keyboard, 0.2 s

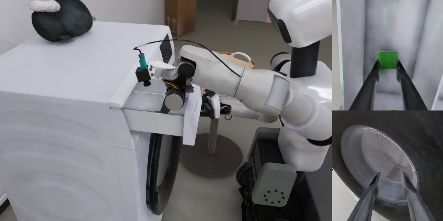R 87 612 907, -97 1 -25, -25 2 97, 29. L -13 391 574, -37 93 2, 7 0 100, 22. Camera 1190, 0 56 83, 100 0 0

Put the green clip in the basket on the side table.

R> d7 r30 s9 k4 q5 j1 x1 L> d4 r27 e1 j8 x6
